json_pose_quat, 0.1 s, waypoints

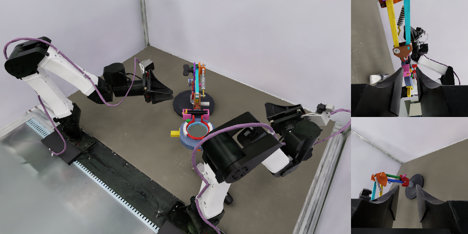R 398 -323 232, 83 56 6, 38 -48 -79, 34. L 249 -7 237, 63 -77 6, -18 -8 98, 25. Camera -230 -399 776, 54 42 -73, 60 -80 -1
{"right": {"position": [0.398, -0.323, 0.232], "rotation": [0.499, -0.677, 0.107, -0.531], "gripper": 0.034}, "left": {"position": [0.249, -0.007, 0.237], "rotation": [0.657, 0.666, 0.169, 0.310], "gripper": 0.025}}

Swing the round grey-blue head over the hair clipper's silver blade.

{"done": true}
